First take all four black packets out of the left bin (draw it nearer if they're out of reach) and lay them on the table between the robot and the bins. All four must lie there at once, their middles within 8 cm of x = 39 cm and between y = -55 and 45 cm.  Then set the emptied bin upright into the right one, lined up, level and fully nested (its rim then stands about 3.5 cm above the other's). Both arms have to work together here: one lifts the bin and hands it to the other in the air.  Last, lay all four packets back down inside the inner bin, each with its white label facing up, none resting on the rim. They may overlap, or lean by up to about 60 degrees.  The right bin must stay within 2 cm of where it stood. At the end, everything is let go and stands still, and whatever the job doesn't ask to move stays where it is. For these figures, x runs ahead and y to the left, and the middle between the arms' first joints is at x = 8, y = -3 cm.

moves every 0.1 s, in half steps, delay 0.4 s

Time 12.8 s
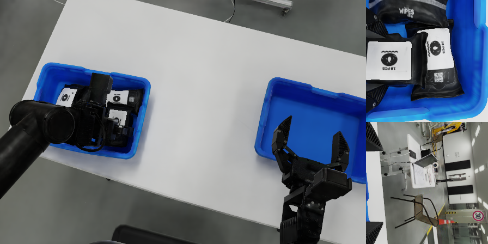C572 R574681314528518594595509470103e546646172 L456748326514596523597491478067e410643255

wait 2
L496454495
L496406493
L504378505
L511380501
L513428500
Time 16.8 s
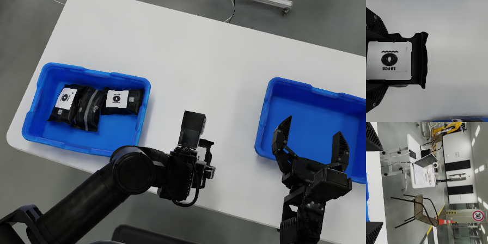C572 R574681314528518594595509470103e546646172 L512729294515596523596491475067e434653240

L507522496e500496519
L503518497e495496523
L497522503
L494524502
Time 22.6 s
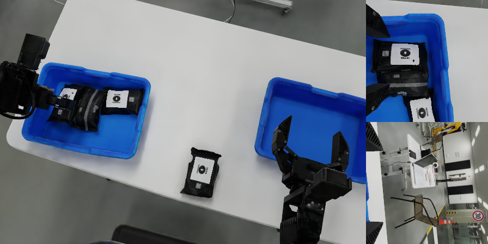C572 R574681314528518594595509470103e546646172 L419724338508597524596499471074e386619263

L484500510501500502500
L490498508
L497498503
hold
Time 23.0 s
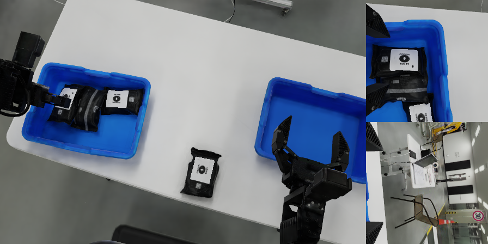C572 R574681314528518594595509470103e546646172 L417725340508597524596499471074e386619264

hold
hold
L506518506
L515538512500496500500
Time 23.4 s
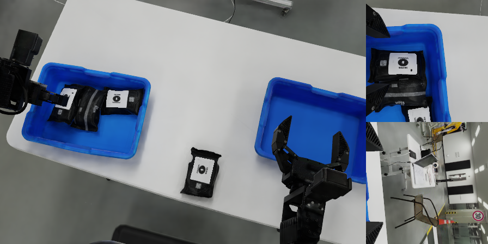C572 R574681314528518594595509470103e546646172 L415725341507597525596500471074e386619265

L526548514
L529548516499496498500
L520548516
L518548517
L512528511
L510524509
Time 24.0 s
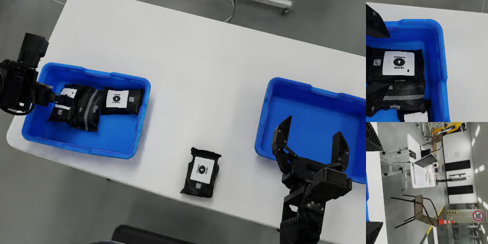C572 R574681314528518594595509470103e546646172 L416732343506597524596501473074e391623266

L503528514
L503530509
L503524509
L503518508
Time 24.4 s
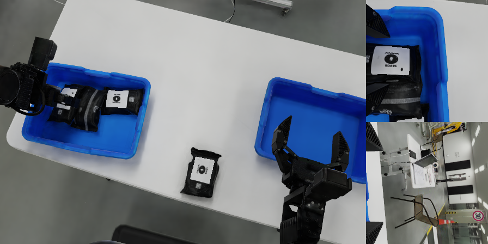C572 R574681314528518594595509470103e546646172 L418739345506597524597500474074e397627270

L504516507
L503516503
L503518501
L503518501
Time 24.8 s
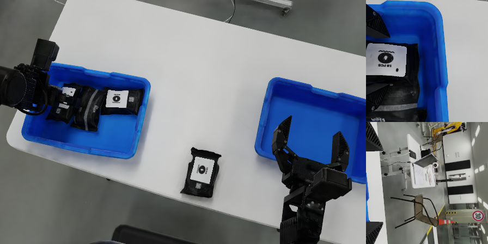C572 R574681314528518594595509470103e546646172 L418744347507597524597500474074e402628272

L502516499
L501510496
L501508496
L501506496500500500460
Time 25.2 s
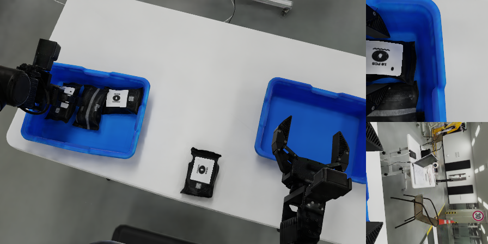C572 R574681314528518594595509470103e546646172 L418747348507597525597499474074e405629273

L501506496500500500460
L501504496500500500460
L501504496500500500460
L501504497500500500460
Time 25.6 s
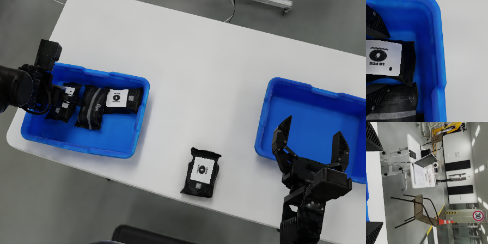C572 R574681314528518594595509470103e546646172 L418748349507597525597500474070e406630274

L501502497500500500460
L501502497
L501502497
hold
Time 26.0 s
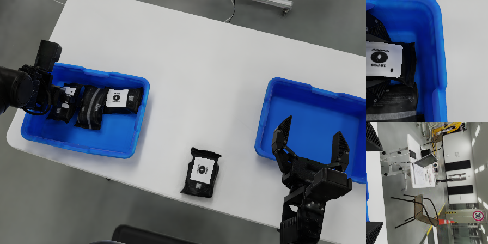C572 R574681314528518594595509470103e546646172 L418748349507597525597500474059e406630274

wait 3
L500454494
L499406492
L496378501
L499378498
L502426499
L493470511
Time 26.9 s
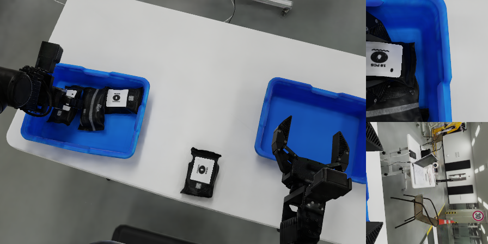C572 R574681314528518594595509470103e546646172 L420744346507597523597499474059e402628272

L492494507
L495492510
L495492510
L496492512
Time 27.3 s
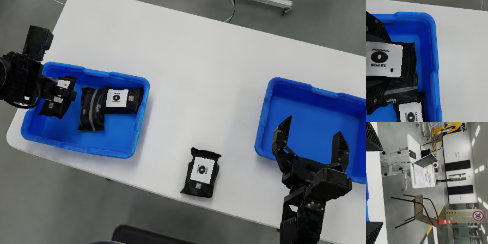C572 R574681314528518594595509470103e546646172 L421727344507597524597499474059e391622268

L497492510
L500494506
L499496504
hold
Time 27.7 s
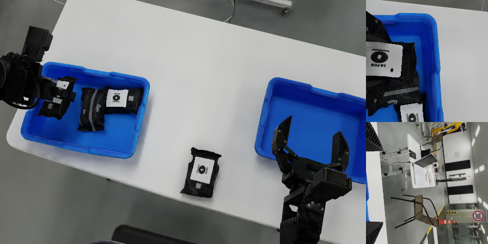C572 R574681314528518594595509470103e546646172 L420727344507597524597500474059e391622267

hold
L521486488
L542472473500498500490
L556482460498498501490
